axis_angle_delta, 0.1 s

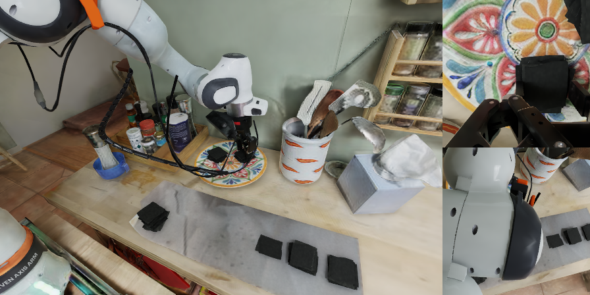R 619 -259 34, 5 -4 -100, 54 84 -1, 55. Camera 34 -536 524, 68 44 -58, 49 -87 -7

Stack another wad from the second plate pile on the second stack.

position: -0.1 0.1 0.1; gripper: 3.4
